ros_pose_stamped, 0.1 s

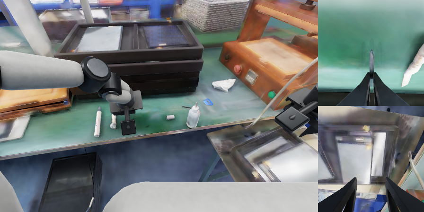R 313 -306 116, 3 -9 -100, 91 42 -1, 38. L 453 171 24, 35 7 -94, -20 98 0, 4. Base. Camera 63 60 455, 70 0 -72, 0 -100 0
right_pose: {position: {x: 0.3135, y: -0.3060, z: 0.1163}, orientation: {x: 0.537, y: 0.842, z: -0.027, w: 0.037}}
right_gripper: {position: 0.0378}
left_pose: {position: {x: 0.4525, y: 0.1711, z: 0.0242}, orientation: {x: -0.097, y: 0.979, z: 0.018, w: 0.179}}
left_gripper: {position: 0.0043}
base: {forward: 0.0000, left: 0.0000, turn_left: 0.000}

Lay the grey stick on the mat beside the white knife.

right_pose: {position: {x: 0.3136, y: -0.3057, z: 0.1161}, orientation: {x: 0.536, y: 0.843, z: -0.027, w: 0.037}}
right_gripper: {position: 0.0386}
left_pose: {position: {x: 0.4526, y: 0.1709, z: 0.0217}, orientation: {x: -0.097, y: 0.979, z: 0.017, w: 0.178}}
left_gripper: {position: 0.0152}
